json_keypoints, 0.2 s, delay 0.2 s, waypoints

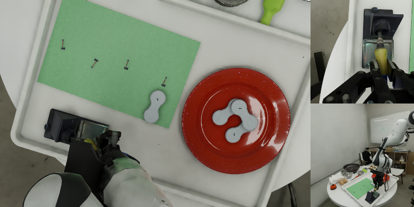R 510 108 72, 11 40 -91, 97 -24 1, 18. Camera 725 -34 855, -15 2 -99, 2 -100 -3
{"arm": {"points": [496.9, 59.3, 180.8, 491.8, 112.4, 71.7, 528.7, 103.2, 72.1]}}

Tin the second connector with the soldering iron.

{"arm": {"points": [497.7, 69.0, 179.9, 501.3, 119.6, 70.7, 521.1, 114.7, 70.9]}}
